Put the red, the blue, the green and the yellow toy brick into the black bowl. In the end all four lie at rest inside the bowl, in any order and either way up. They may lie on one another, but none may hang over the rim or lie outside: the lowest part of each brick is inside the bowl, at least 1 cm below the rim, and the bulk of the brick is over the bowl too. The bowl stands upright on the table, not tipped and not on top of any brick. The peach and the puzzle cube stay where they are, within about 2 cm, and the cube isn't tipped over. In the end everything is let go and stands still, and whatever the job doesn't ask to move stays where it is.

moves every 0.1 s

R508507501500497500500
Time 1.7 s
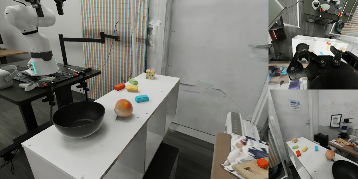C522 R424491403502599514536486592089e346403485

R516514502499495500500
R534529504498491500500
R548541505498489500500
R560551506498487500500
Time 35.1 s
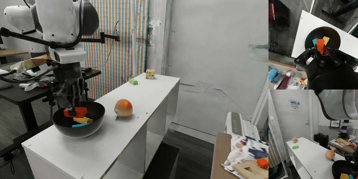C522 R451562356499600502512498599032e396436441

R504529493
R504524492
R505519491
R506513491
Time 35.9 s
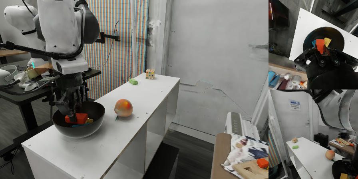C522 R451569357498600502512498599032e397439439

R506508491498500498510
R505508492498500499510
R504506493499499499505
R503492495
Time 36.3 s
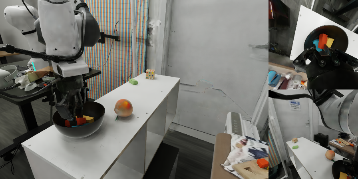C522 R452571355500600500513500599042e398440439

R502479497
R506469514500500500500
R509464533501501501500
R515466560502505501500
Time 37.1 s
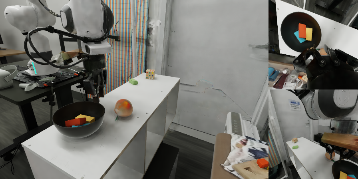C522 R468561380502600501525498597042e399430452

R510490590499518502500
R508492587499519502508
R509492586499520502508
R510493584499521502509
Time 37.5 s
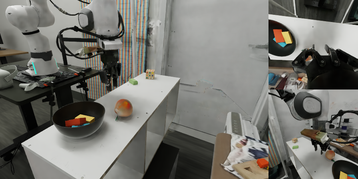C522 R477561407501600502543498590050e401425463

R510494583498521502500
R511495582498521502505
R511497581498521502500
R512498580498521502506
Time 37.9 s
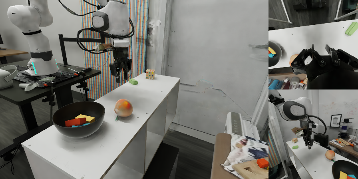C522 R485562430501600502559498581055e403423473

R512499578498521502500
R513501576498520502507
R514503574498519502500
R513507567498518501500
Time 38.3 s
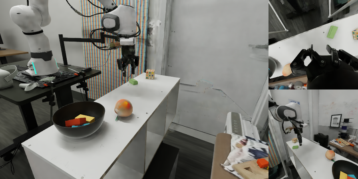C522 R493563459501600502576498565063e405423484

R514510561498517501500
R512512549498515502500
R512513540498514502500
R508512526498511501500
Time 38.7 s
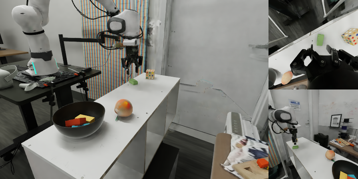C522 R498566476501600501584499554063e408425491

R505512515498507501500
R501508505499504501500
R499504499499503501500
R498500497
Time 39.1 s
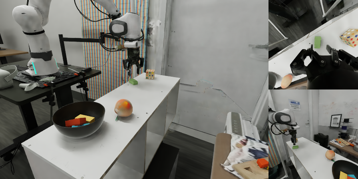C522 R499569479501600501586499551063e410427493

R497499498
R496498499
R496499499
R496499500
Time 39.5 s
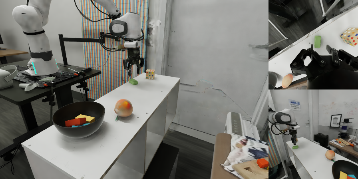C522 R500569478501600500587499550063e410427493

R496499501
R496499501
R495500501
R495500500
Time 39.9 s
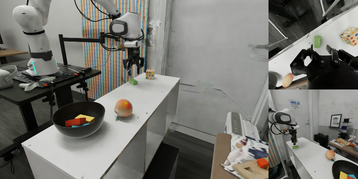C522 R500569479501600500587499549063e410427494

R496500500
R497499500
R498498500
R499498501
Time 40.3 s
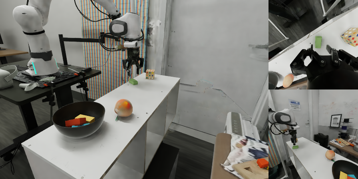C522 R499569478500600500587500549063e410427494

R499498501
R499498501
R500498501
R500498501
R500498501
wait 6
R499509500
R499518501
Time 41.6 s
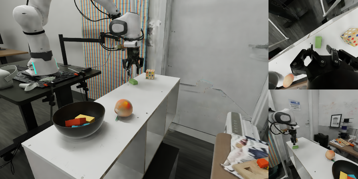C522 R498569479500600500587500549063e410427494

R500525501
R503532500
R507533498
R508532497
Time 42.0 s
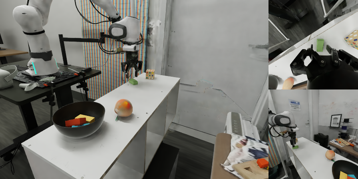C522 R496575480498600500587502549063e412429494

R510526496
R512520496
R513514496
R513511496
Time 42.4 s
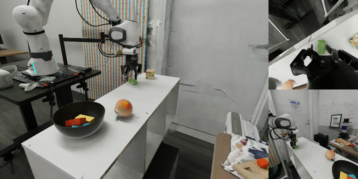C522 R495578480498600500587502548063e414432494

R513509496500499497460
R513509496500499498460
R513509496500499498460
R512510496500499498460
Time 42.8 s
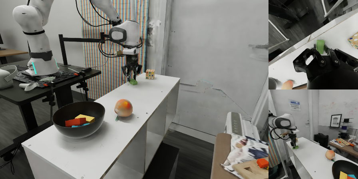C522 R497579479498600500588502548036e414432494

R510510497500499498460
R507508498500499499468
R503497496500499499469
R500485495500499500469
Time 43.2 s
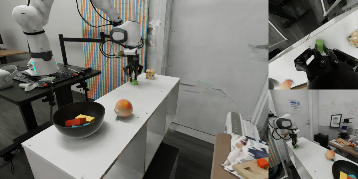C522 R499579479500600500587500549031e415433493

R489474474500495500490
R479465455500491500490
R467460434500486500490
R456460423500482501490
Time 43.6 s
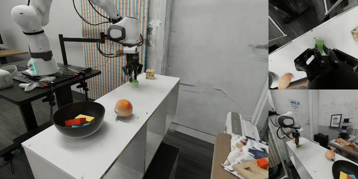C522 R497574465502600500582498557031e413430487

R449463420500478502490
R446467422500476503490
R446470425500474503490
R447473427500472503490
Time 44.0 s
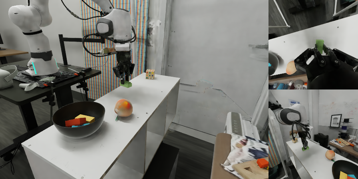C522 R486567437502600500567499574031e406425476

R449476429500471502490
R450477430500470502490
R452479430501470502490
R453480430501470502490
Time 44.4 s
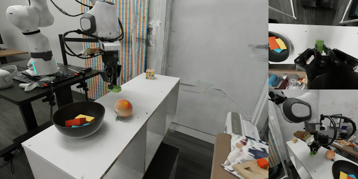C522 R473564411502600499543500590031e400423466

R456481428501471502490
R459481427501471502490
R463484430501473503490
R467488432500475503490
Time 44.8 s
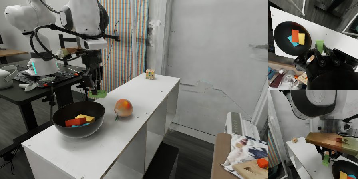C522 R460559387502600500517500599031e394423456

R473493442500477503490
R478497451500479503490
R485499466501485503490
R490500477501490503490
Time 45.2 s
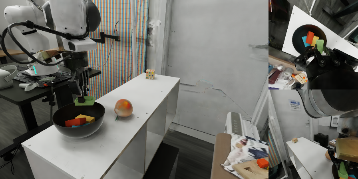C522 R453559371502600499499501600031e392426449

R496499489501494503490
R498497497501496502490
R499496501501497502490
R498494503501498502490
